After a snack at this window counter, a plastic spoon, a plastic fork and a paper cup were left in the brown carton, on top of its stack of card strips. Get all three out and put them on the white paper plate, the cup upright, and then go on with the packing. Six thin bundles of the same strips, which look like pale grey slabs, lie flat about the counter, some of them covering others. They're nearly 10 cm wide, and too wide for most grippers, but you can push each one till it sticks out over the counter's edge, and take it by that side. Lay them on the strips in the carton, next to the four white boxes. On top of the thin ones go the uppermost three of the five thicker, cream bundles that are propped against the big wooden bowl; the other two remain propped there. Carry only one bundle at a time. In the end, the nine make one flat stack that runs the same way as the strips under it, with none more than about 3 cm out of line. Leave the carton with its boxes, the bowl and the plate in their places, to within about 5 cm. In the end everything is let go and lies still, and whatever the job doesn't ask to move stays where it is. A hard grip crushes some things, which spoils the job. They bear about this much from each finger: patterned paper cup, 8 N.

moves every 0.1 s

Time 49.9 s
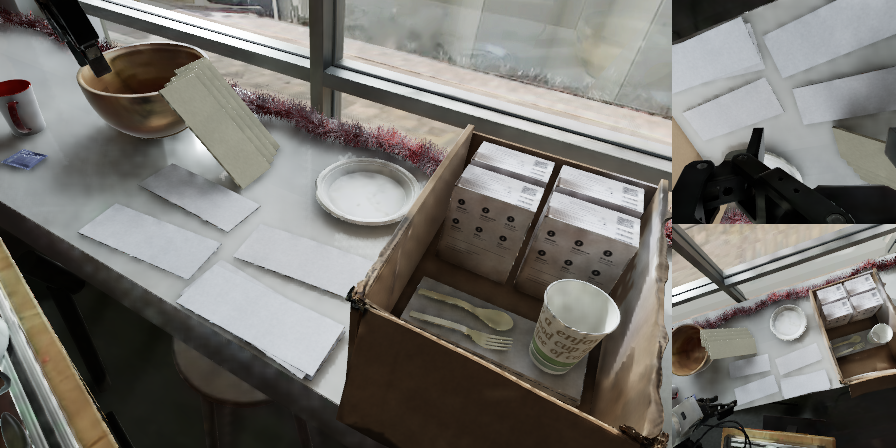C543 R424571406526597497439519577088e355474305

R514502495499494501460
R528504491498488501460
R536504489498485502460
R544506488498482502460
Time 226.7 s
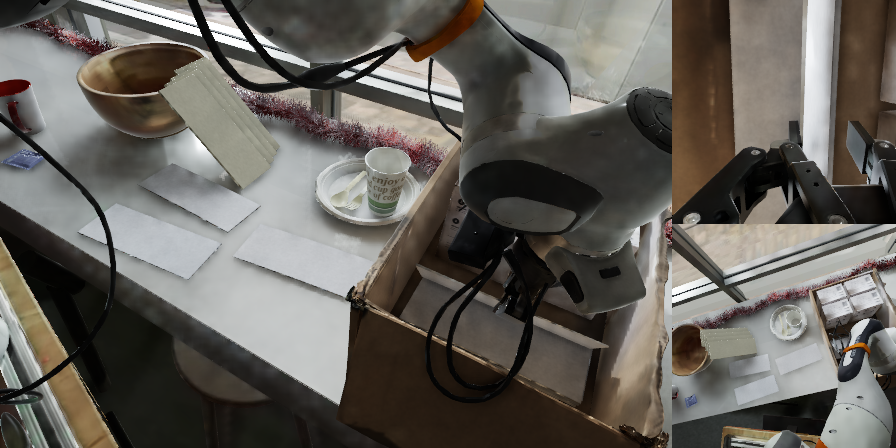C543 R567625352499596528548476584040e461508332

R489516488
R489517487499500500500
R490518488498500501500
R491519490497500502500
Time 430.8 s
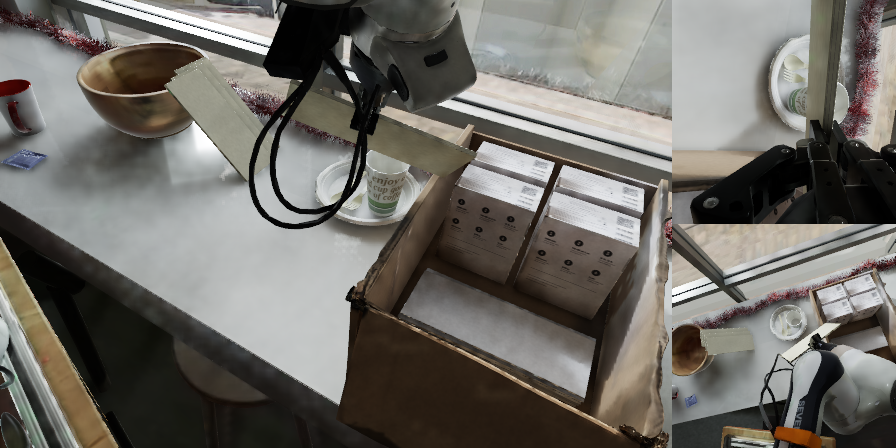C543 R518573385495583555529448581008e416469319

R554485478492506491491e515506498
R558487474491508490491e518508495
R550487479494506492491
R550489479495506492491
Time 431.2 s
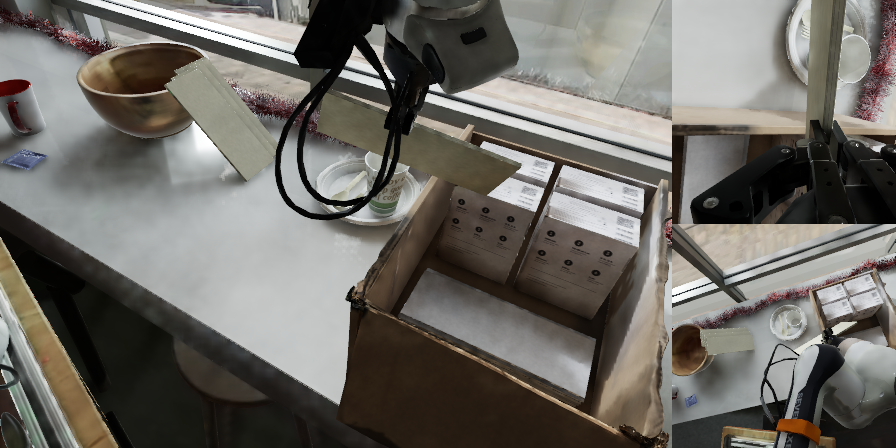C543 R528572378503590544533457584008e419470320

R552492478494506493491
R557495475494507492491
R549496481497506494491
R550499481497506494491
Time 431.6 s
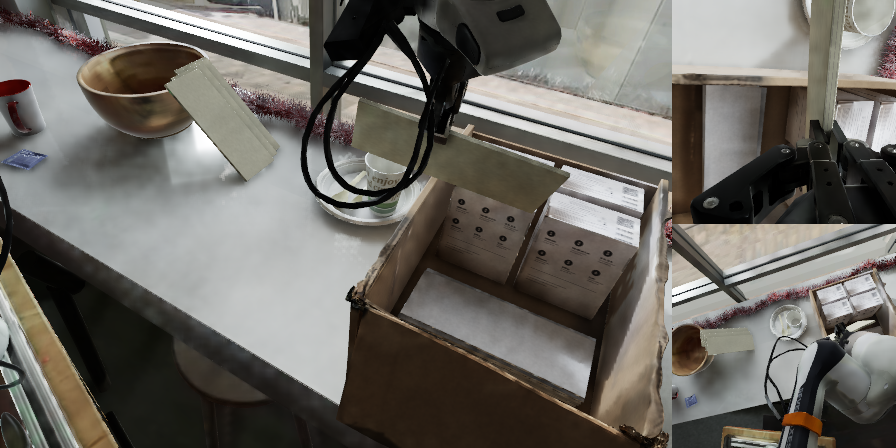C543 R539571371511594534538465586008e423472320

R553501479496506494491
R556502477494506494491
R549503481496505495491e531519492
R546505483497504496491e530519493
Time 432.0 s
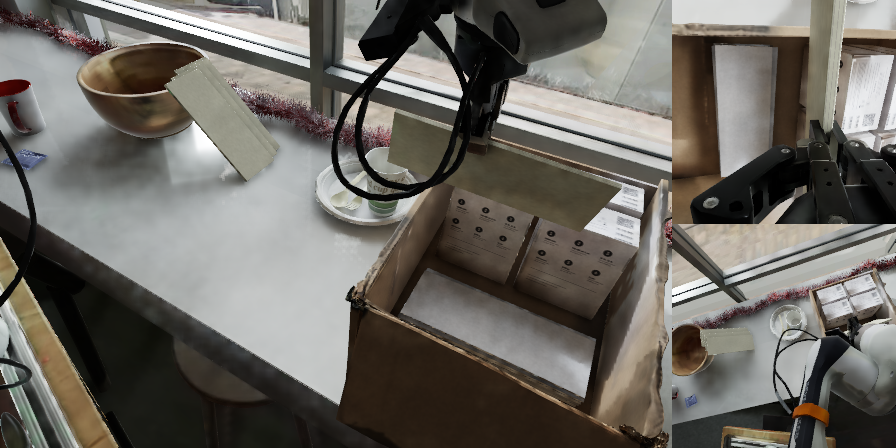C543 R549571365517596524543471585008e427474320

R542506484497504496491
R539507485497503496491
R536508486498502497491
R532509488499501498491
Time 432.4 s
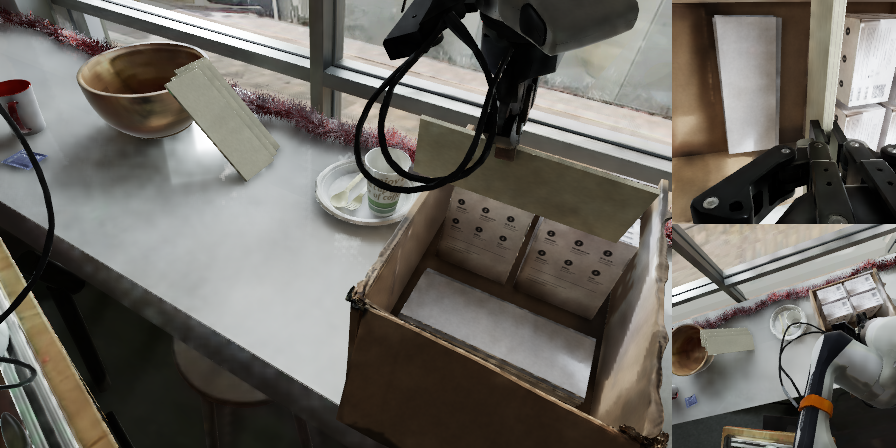C543 R556570362521596517547474584008e431476321

R529510489500500498491
R526511489500500499491
R525512489500500499491
R524512489499500499491
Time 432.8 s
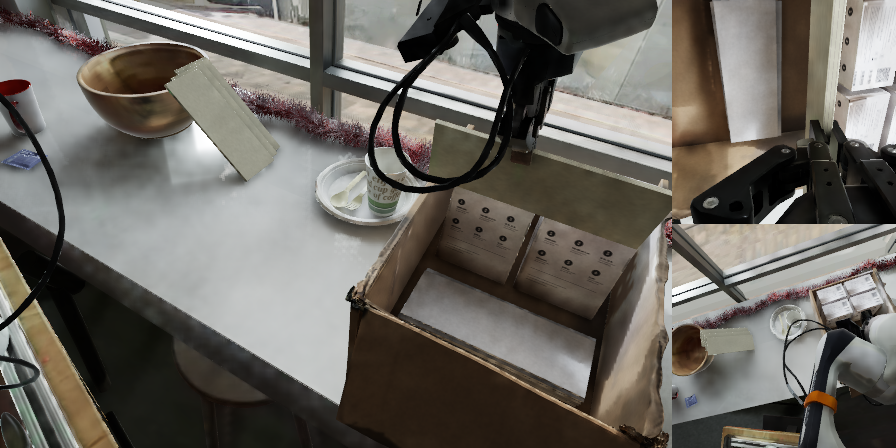C543 R560571360523596515549476584008e433477321

R523512490
R521512491
R518511492
R516512493
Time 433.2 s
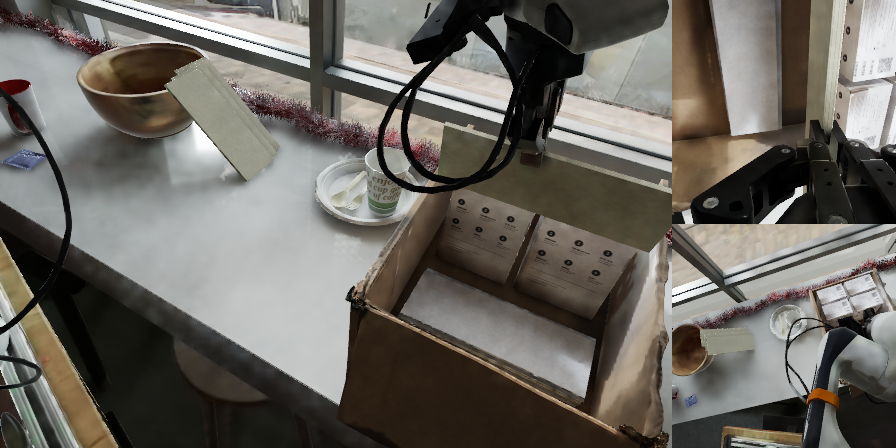C543 R562571359524596513550476583008e434478321

R514512493
R513512494
R512512494
R511512495
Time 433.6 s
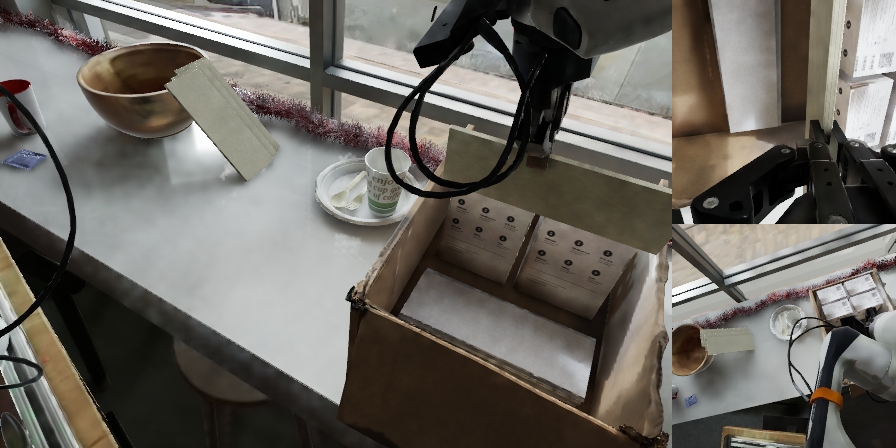C543 R564571358525596513550476583008e436480320

R507510496
R504507498
R501503500
hold
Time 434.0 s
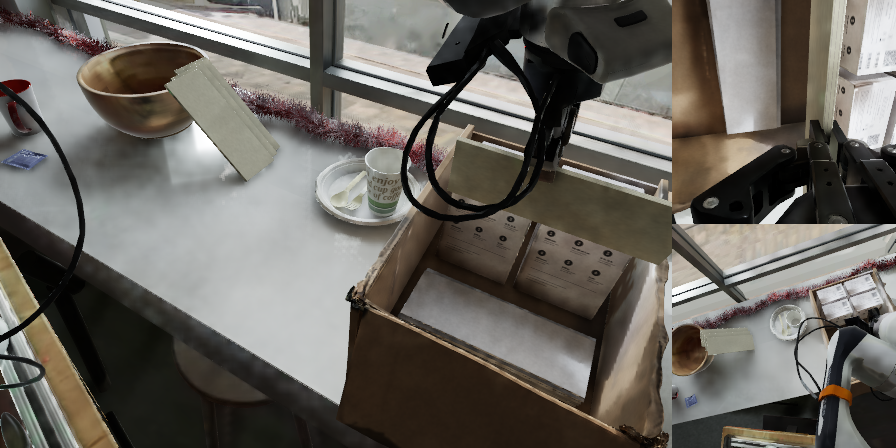C543 R566574357524596515548475584008e439482318

R497497501
R497497501
R497498500
R497499499
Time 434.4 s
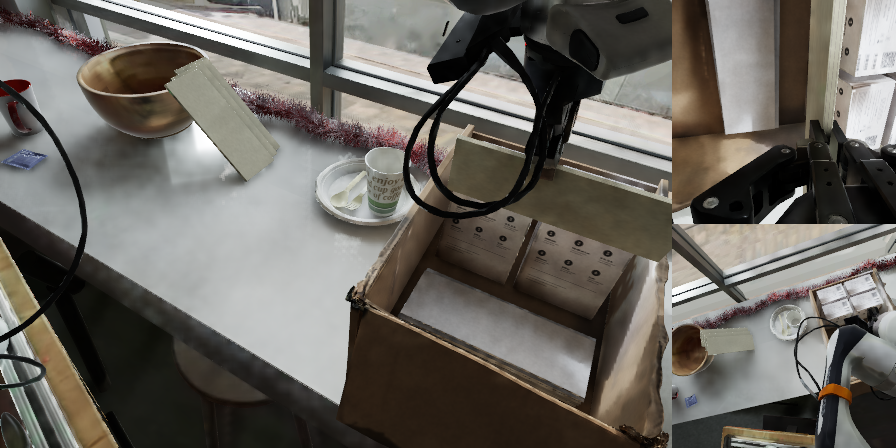C543 R566574358523596515548475584008e439482318

R497499498
R497499498
R497499498
R497499498
R497499498
R497500498
R497500499
R497501499
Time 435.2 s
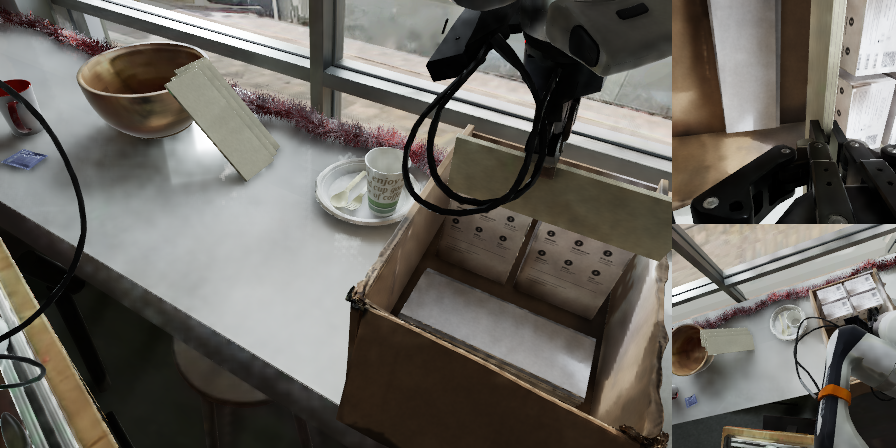C543 R565573358523596515548475584008e438482319

R498501499
hold
hold
hold
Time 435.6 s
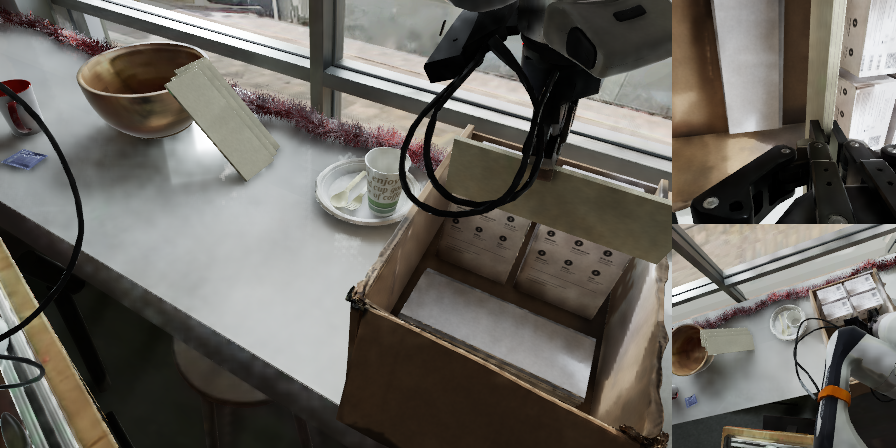C543 R565574357523596514548476584008e438481319

R501499502
R501500502
R501515503
R501530504
R502538504
R506546504
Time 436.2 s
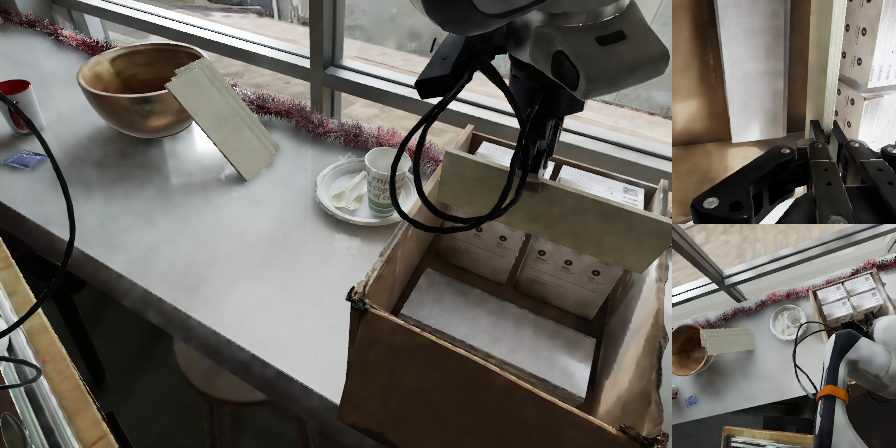C543 R563580357522597514548477585008e439482318

R509551506
R510549507
R511550508
R511549508e523521505
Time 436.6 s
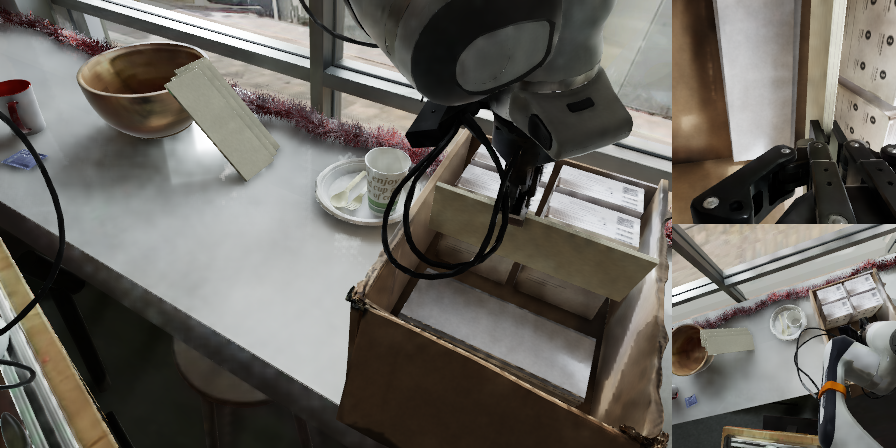C543 R563593358522597514548477585008e443486317

R511543508e521520507
R510539507
R509533507
R508528506
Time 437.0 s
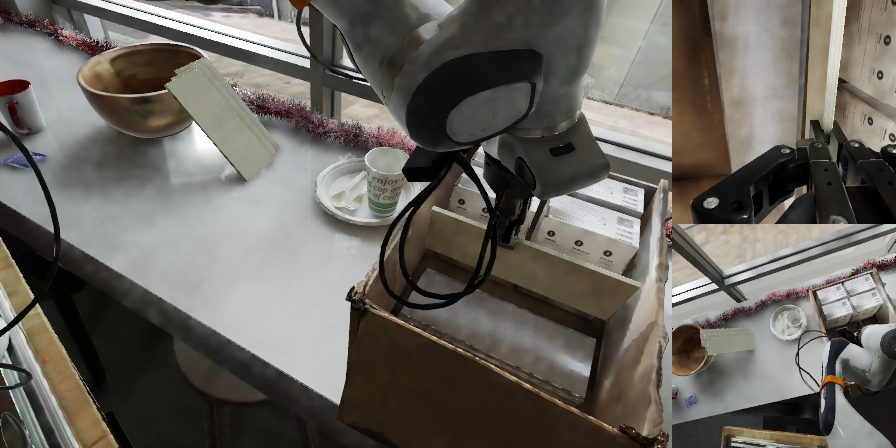C543 R563603358522596515548476584008e447490318

R508521505
R508520505
R507518505
R507519505
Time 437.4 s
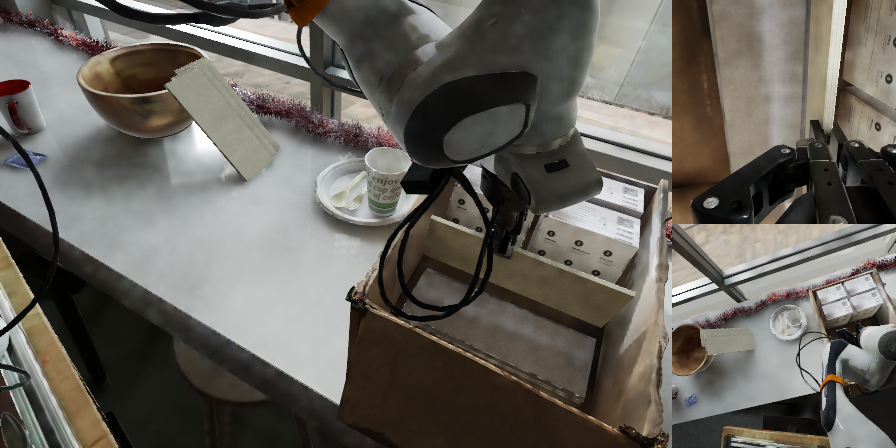C543 R563606358522596515548476584008e448492318

R507519506
R507520506
R507520506
R507518506
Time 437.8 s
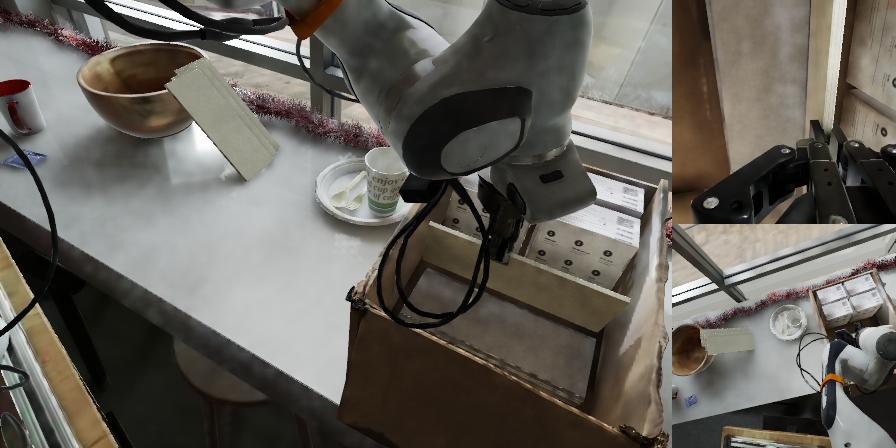C543 R563609358522596515548476584008e449493318

R507515505
R507512505
R507510505
R507509505
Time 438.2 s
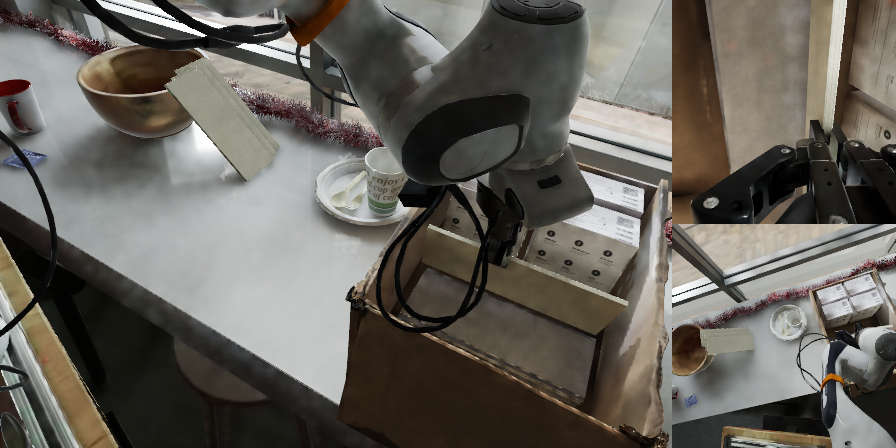C543 R563610358522596515548476584008e450493318

R507509506
R507509505
R506506504
R506503502
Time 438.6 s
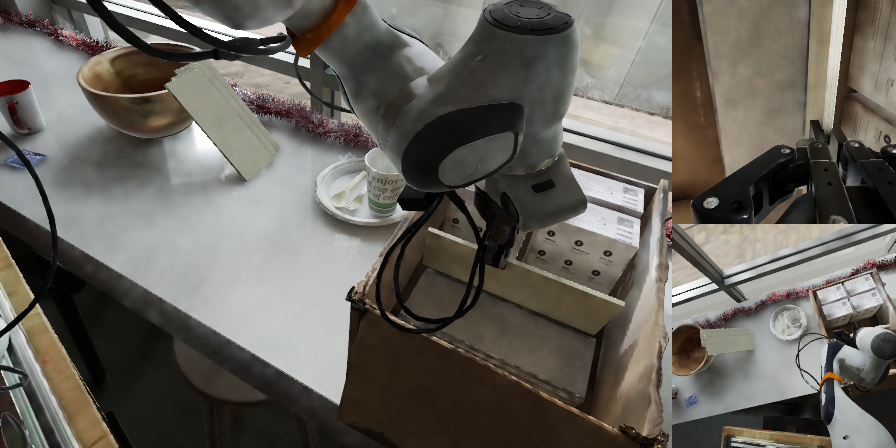C543 R564613360523596515548476584008e451495319

R505500500
R503498499
R501498499
hold
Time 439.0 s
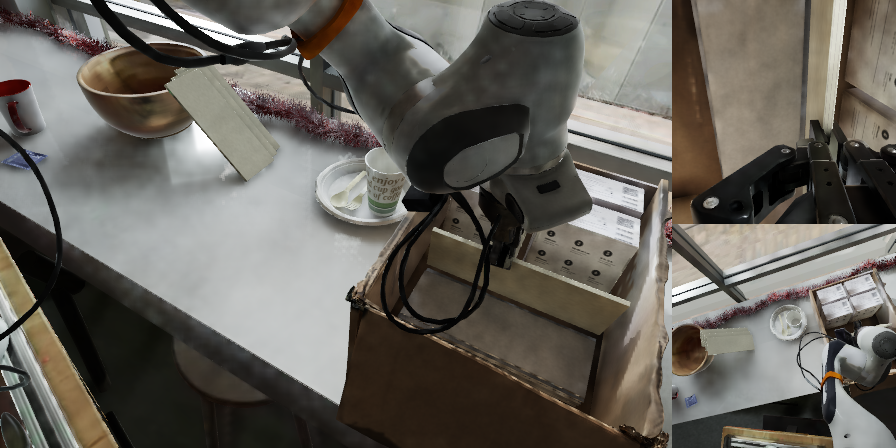C543 R566613359524596515548475584008e452496319

hold
R498500500
R498500500
R498500500
R498500500
R498500500
R498500500
R498500500
R498503500
R498506500
R498507500
R498509499
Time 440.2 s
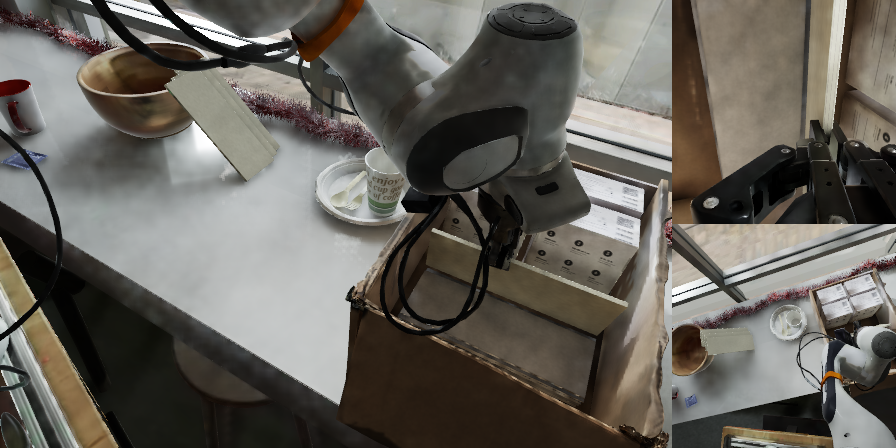C543 R565614360523596515548475584008e452496319

R499510499
R500508499
R501505499
R502503500
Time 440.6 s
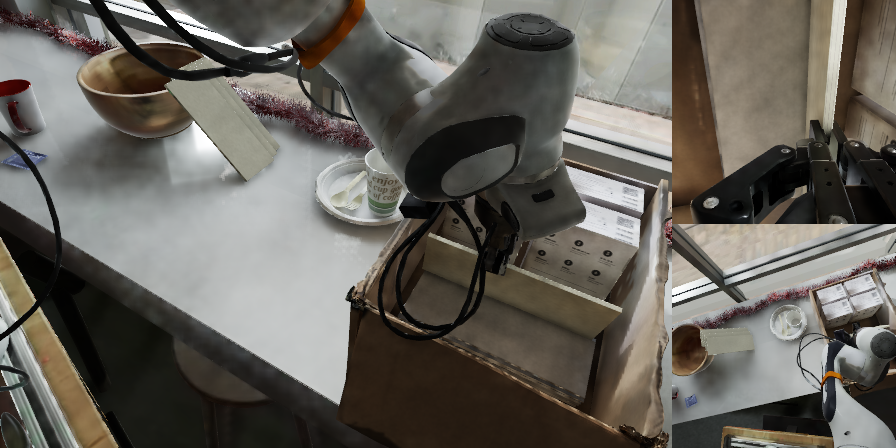C543 R564616359522596515548476584008e453497319

R502501500
R502501500
R502501500
R502501500
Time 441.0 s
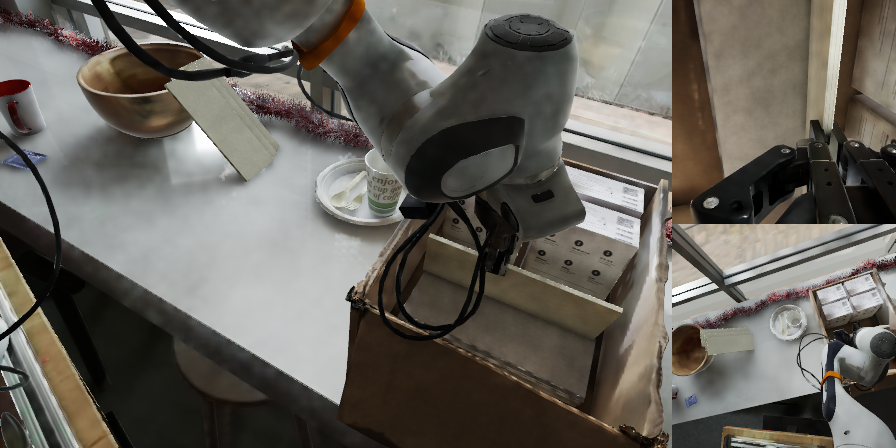C543 R565616359523596514548476584008e453497319

hold
hold
hold
hold
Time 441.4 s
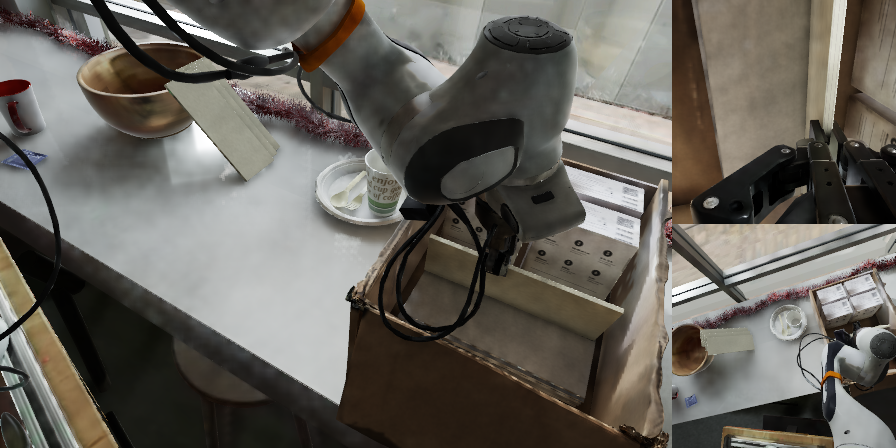C543 R565616359523596515548475584008e453497319

R499502499500500500532
R498504498500500500532
R497506497500500501531
R496508496500500501522
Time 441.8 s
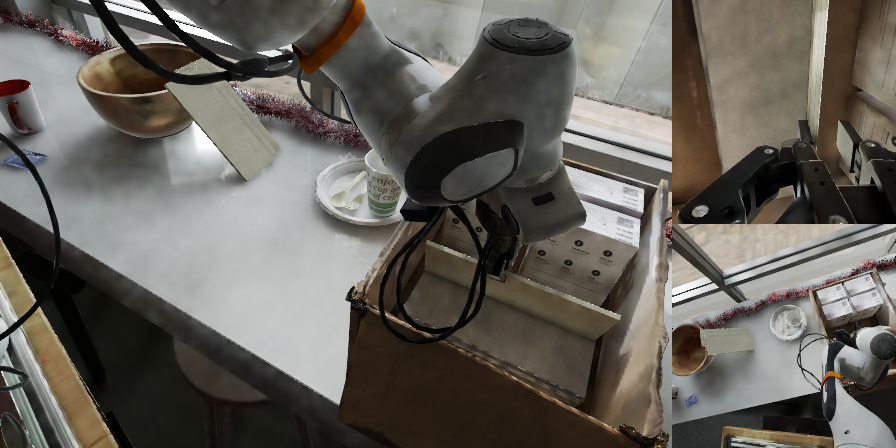C543 R565616359524596515548475584030e453497319

R495509495501500502514
R494509495501500502505
R494509496
R494509496
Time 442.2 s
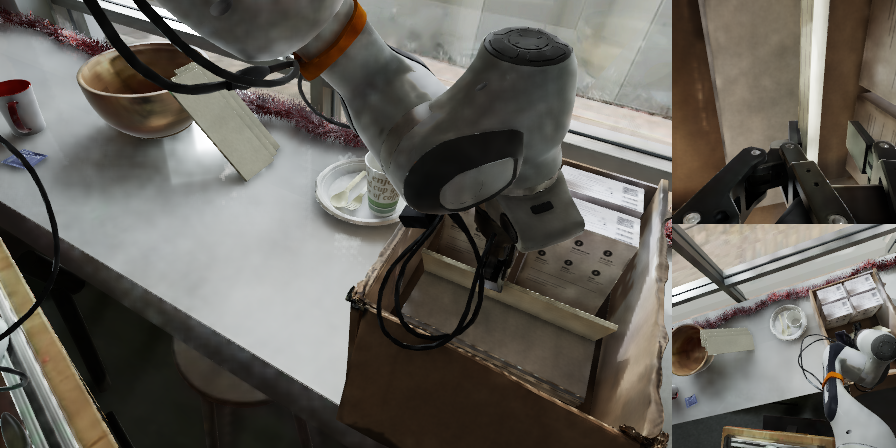C543 R565618358523596514549476584040e453498318

R494510496501499502500
R493510496
R492512493
R491513491
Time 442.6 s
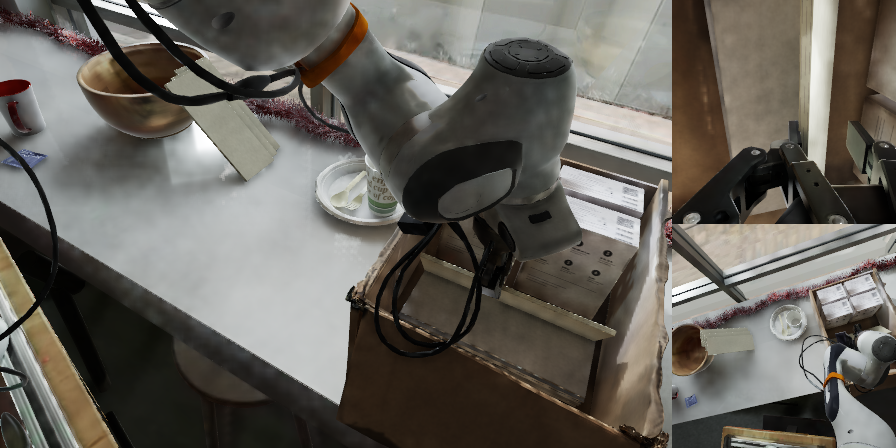C543 R564620356522596514550476583040e454499318

R489516488
R487517487501497501500
R487519487500497502500
R487520488499497502500
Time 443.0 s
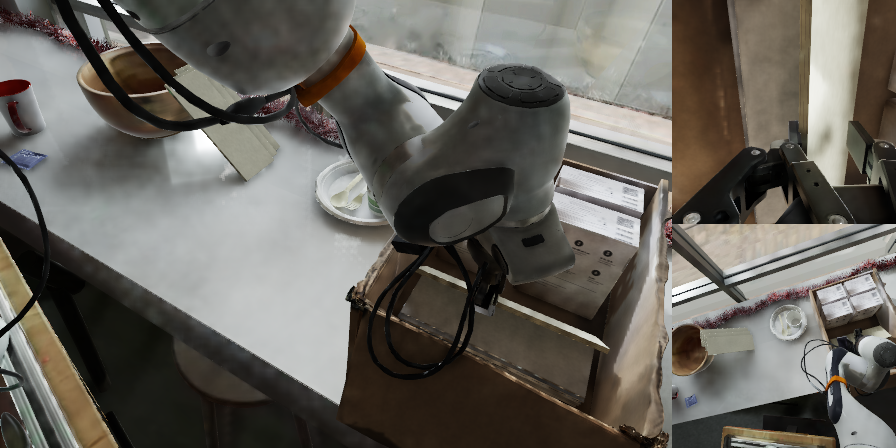C543 R562625352521597514550477583040e454500316

R488520490498497502500
R489520492497497502500
R490520493497498503500
R491519495496498503500
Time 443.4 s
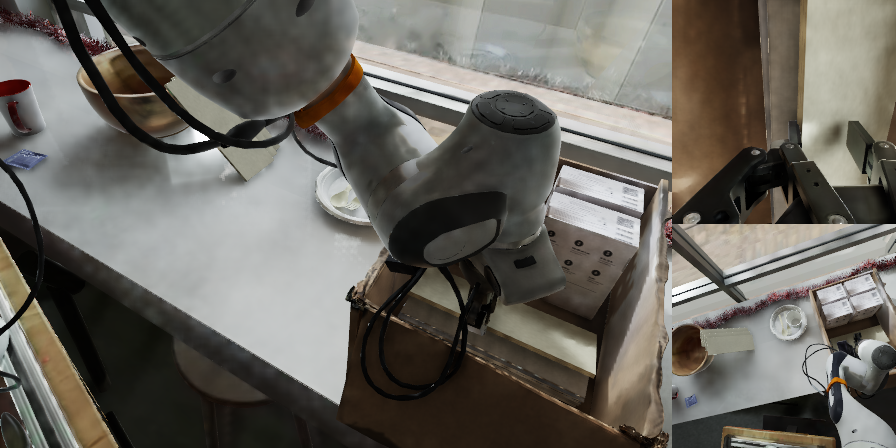C543 R560631349519598512550480585040e456502316

R490513492497499502500e502500507
R489508487497499502500
R490481488
R490456491
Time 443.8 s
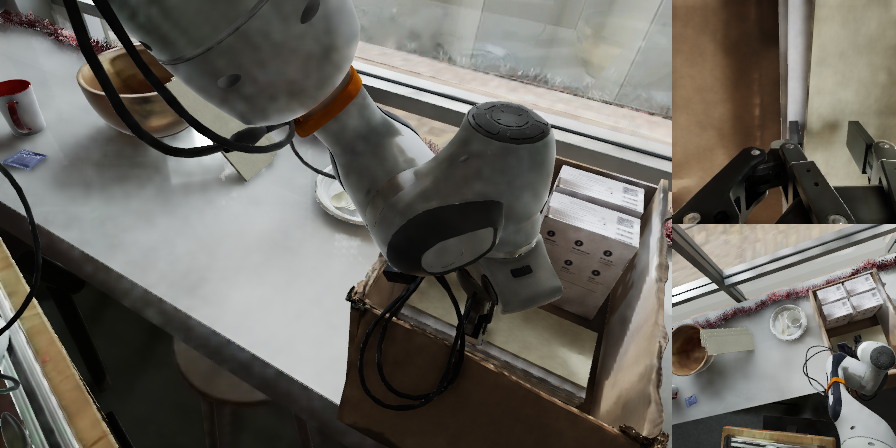C543 R560632346519598509550483585040e455501317

R490432494
R485418497500499504500
R476414501501498505500e455446510
R469415505502497505500e452447512
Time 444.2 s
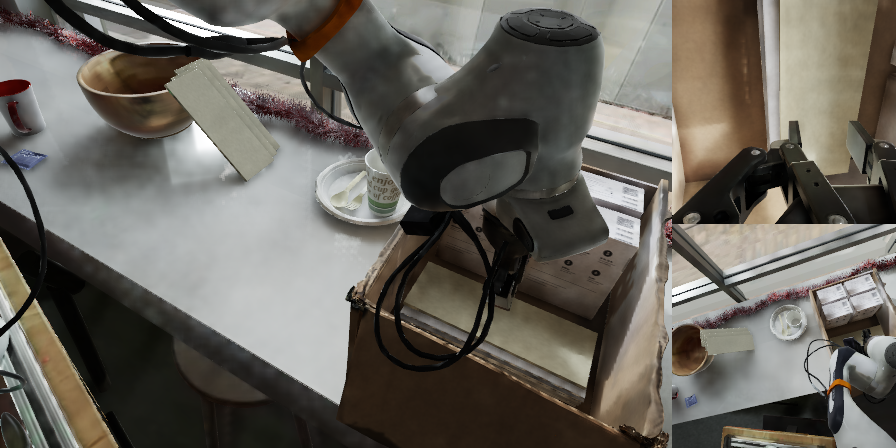C543 R563609346521597510550481584040e448491318

R458423514506495505500
R449430522509493506500
R443448525511492506500
R442463525512492505500
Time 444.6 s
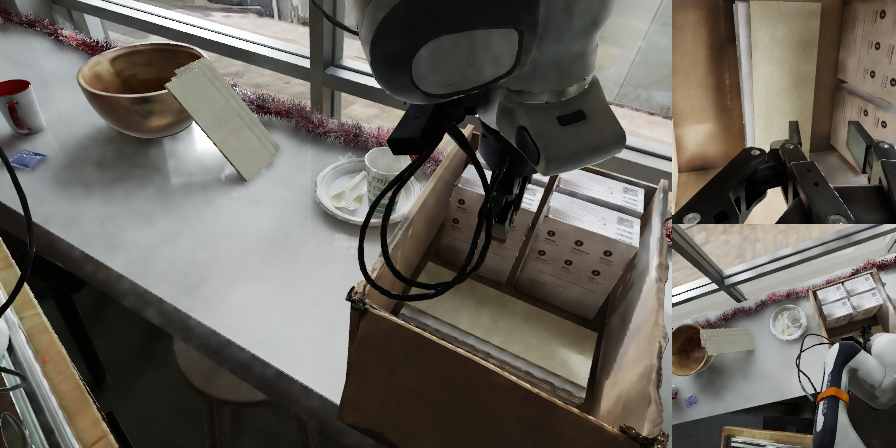C543 R555588354520596521547472584040e436480320

R443474525512492505500
R452485518509493505500
R452488519509493504500
R451488523510493504500
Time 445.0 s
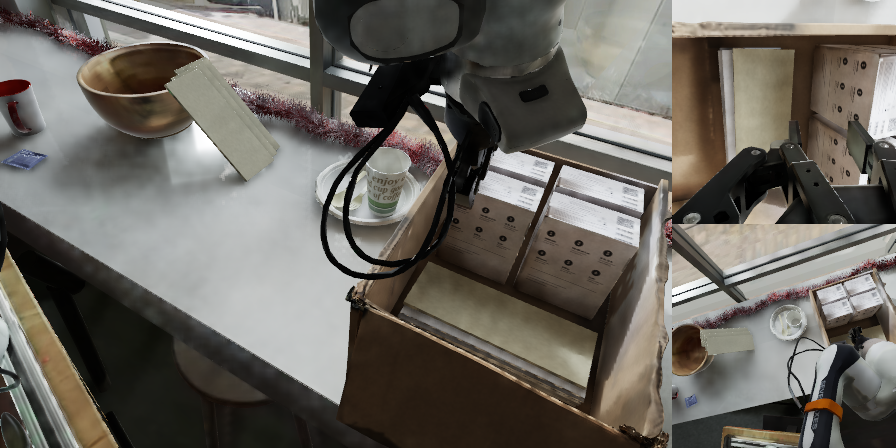C543 R546582361517593533544463582040e428474321

R448486527512492504500
R454488521509493503500
R454487521509493503500
R452487523510493503500
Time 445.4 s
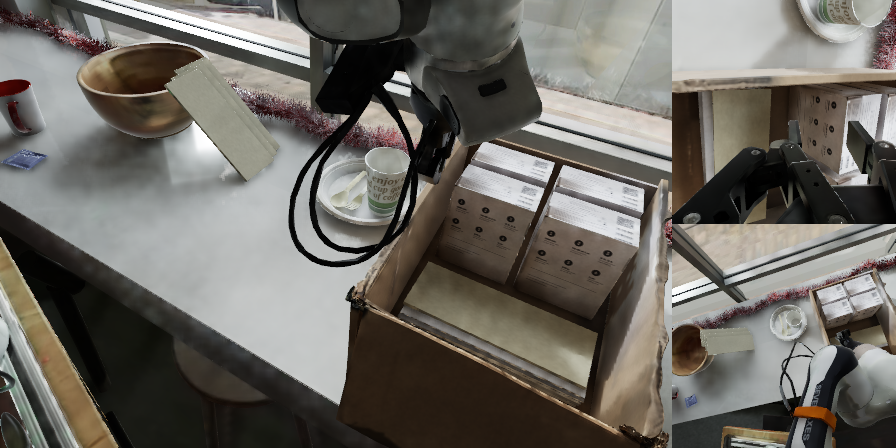C543 R537578369514589544541454579040e421471324

R449486527512493503500
R456488521509494502500
R456490521509494502500
R454491524510494502500
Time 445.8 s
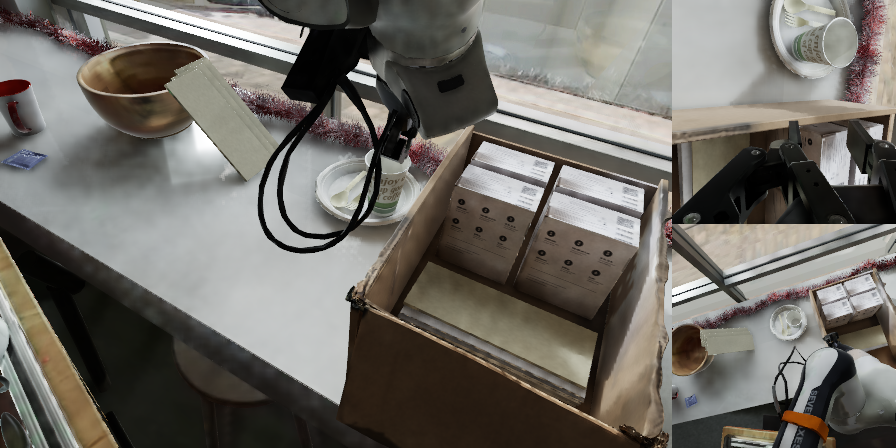C543 R527575377510583555538446575040e415468329

R450491528513493502500
R457493522510494502500
R456495521510495502500
R455497524511496502500
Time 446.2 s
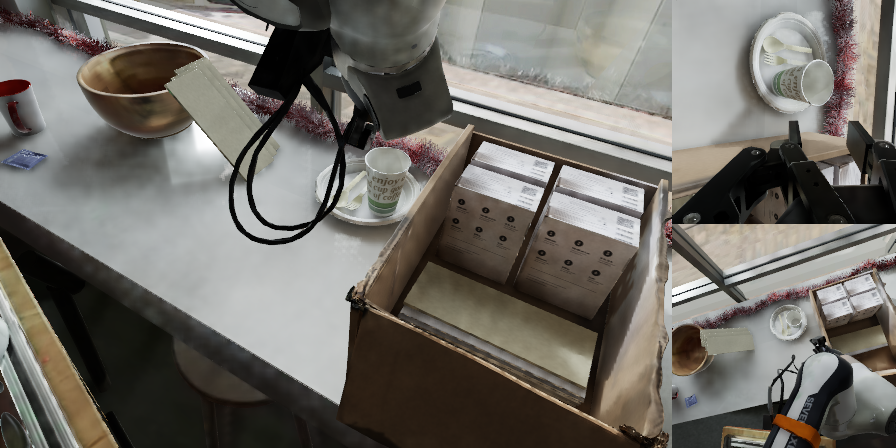C543 R518573385506576565537438569040e409466333

R451498528513496502500
R458499523510496501500
R458501523509496502500
R457502525510497502500
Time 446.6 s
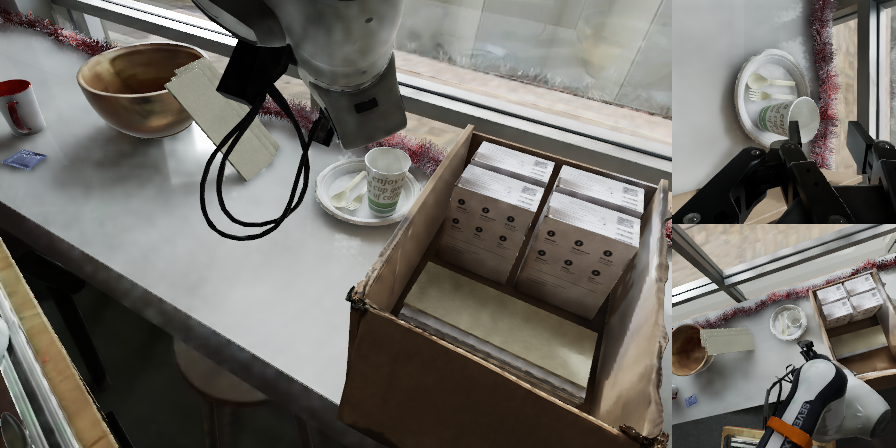C543 R507574392502568573538432563040e405466337

R453503528512497503500
R460503522510498502500e482498510
R460505521510498502500e484498508
R459507523512499503500
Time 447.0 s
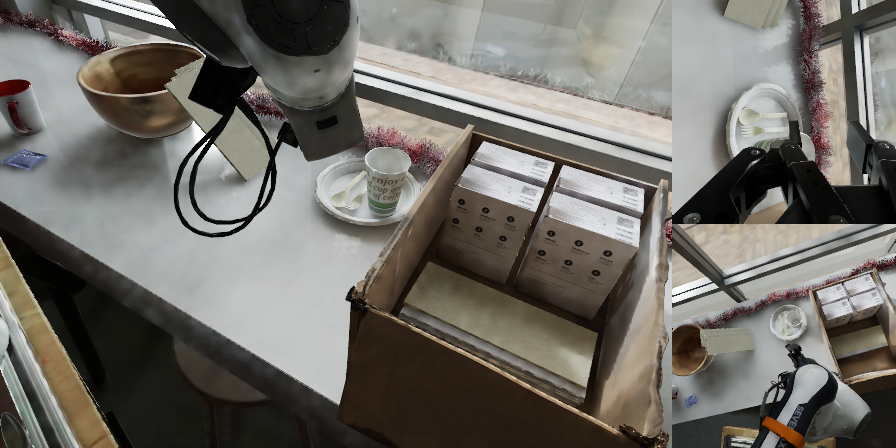C543 R497577399498561579540428557040e403465339

R456509526513499503500
R463507520511499502500
R464508520511499503500
R463509521511500503500
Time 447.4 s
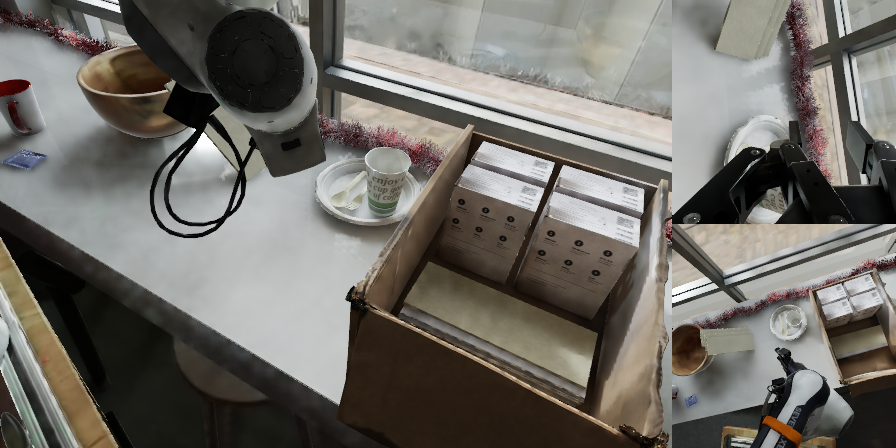C543 R487581406496553585543425550040e403465339

R460512524513500504500
R466511521511500503500
R466513523511500503500
R466513525512501504500
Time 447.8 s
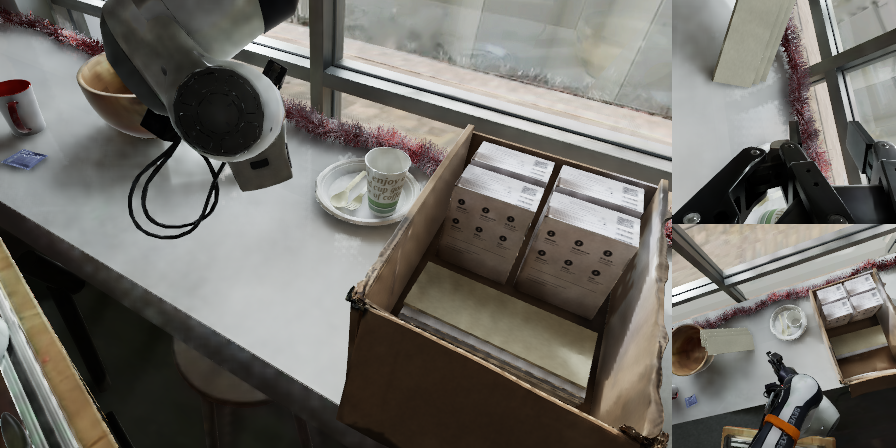C543 R478586411494546589547423543040e404466339

R463515528514502504500
R469512523512502503500
R469513524512504503500
R470513526512506503500
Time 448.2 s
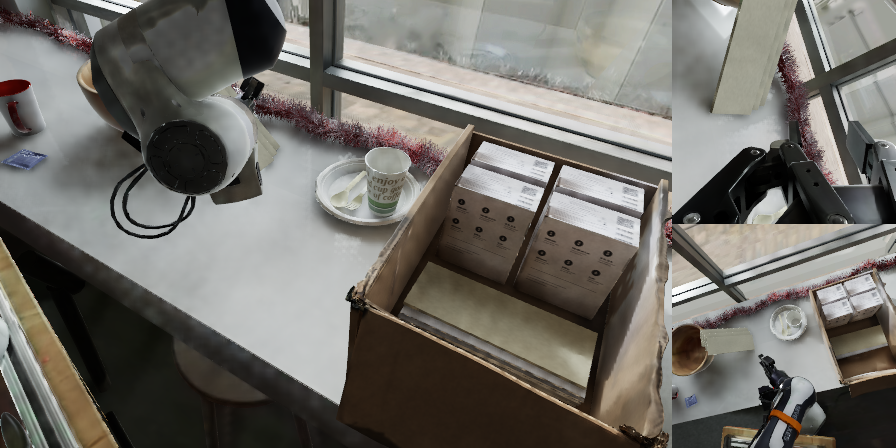C543 R469591418495537593552422534040e410467337

R467515530513507503500
R472512524510506502500
R473514525510509501500
R475516526509512501500
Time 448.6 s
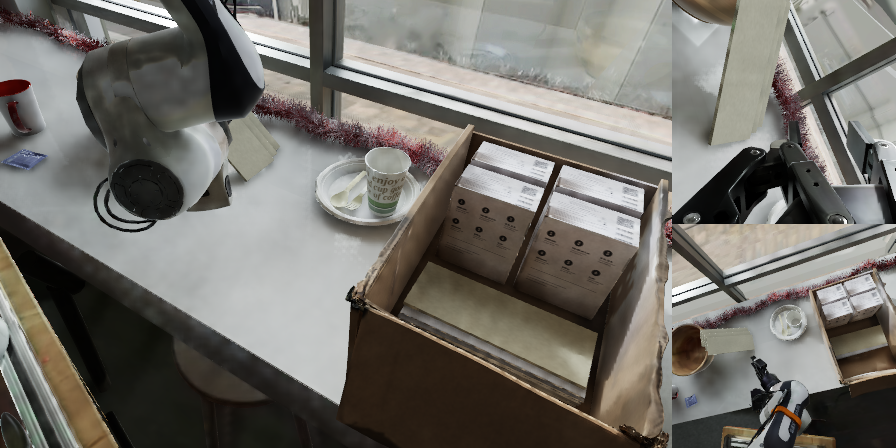C543 R460596425501528596557421523040e417469335

R472520530510514501500
R477516523507511500500
R479517524507514500500e543523496
R481518526507518500500
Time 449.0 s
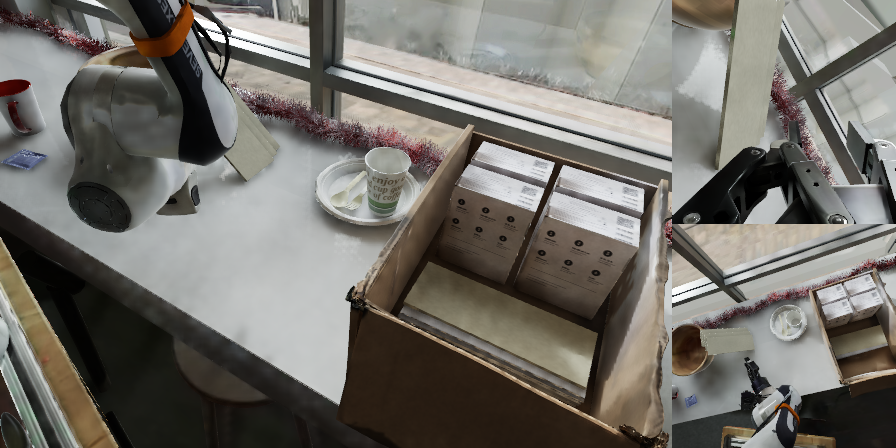C543 R452602432513523597561421510040e428475334

R483516525507517500500
R480519526507519500500
R482521526507521499500
R486520522506520499500
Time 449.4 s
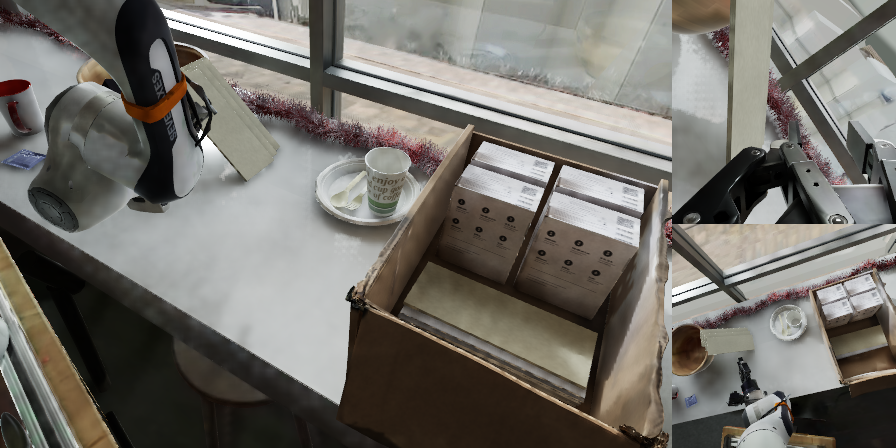C543 R445606440528516594562422495040e442485336

R484523522505521500500e565575503
R487523522504521500500e563586502
R490523521504521500500
R497519516502516500500
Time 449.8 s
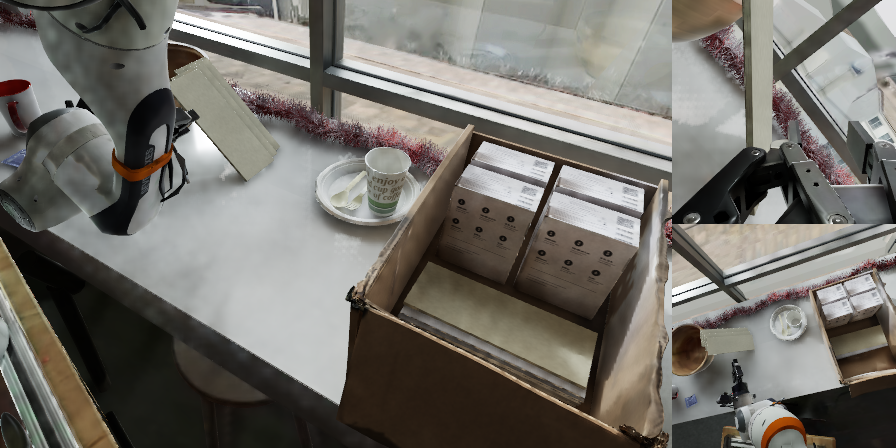C543 R438611446543512590561423481040e457504339

R499518514501515500500e537578494
R501514513501514499500e530574491
R503511511501514499500
R503509510501513499500
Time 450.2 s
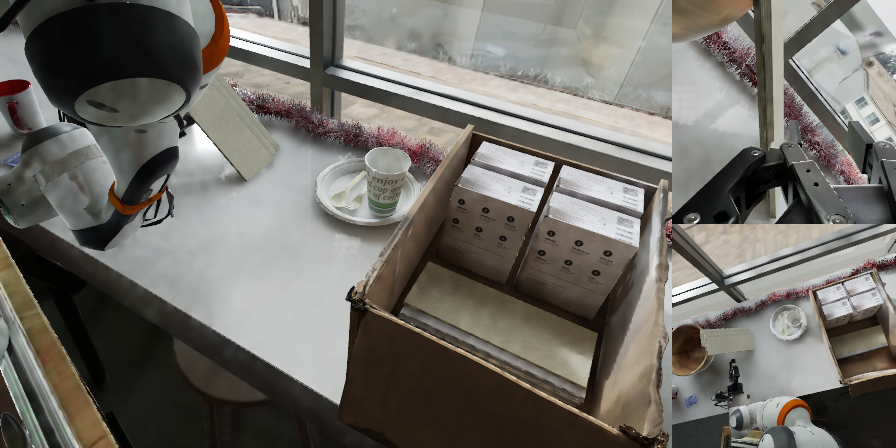C543 R435616450551511585560424474040e465522340

R503508508501511499500e515562487
R503506507501509499500e512559485
R504504507501509498500
R506503505501510499500
